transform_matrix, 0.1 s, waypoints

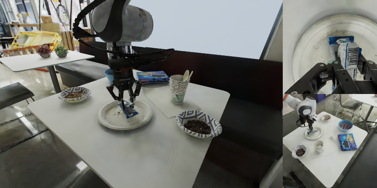R 594 142 62, -25 11 -96, 49 87 -2, 33. Camera 268 471 345, 55 -70 -45, -79 -62 0
matrix: -0.836 0.489 -0.247 0.594 0.476 0.872 0.113 0.142 0.271 -0.023 -0.962 0.062; gripper: 0.033

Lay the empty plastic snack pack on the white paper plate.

matrix: -0.838 0.492 -0.236 0.601 0.476 0.871 0.125 0.142 0.267 -0.008 -0.964 0.036; gripper: 0.000
